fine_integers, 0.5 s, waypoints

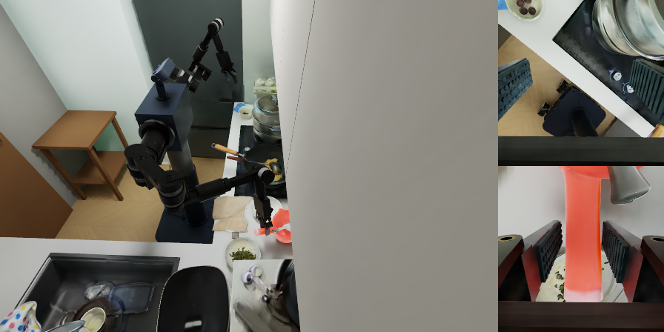R 534 -455 73, 13 -32 -94, 49 -80 34, 38. L 300 491 387, 29 -2 -96, 63 -75 21, 84. Camera 475 -1064 1159, -3 70 -72, 100 4 0
53357,-45485,7319,26870,7468,625,3776,30026,49150,38741,27925,10578,4061,8430

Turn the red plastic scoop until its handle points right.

58090,-51410,7519,23859,14764,1931,3259,30011,49156,38736,27936,10584,4044,8431
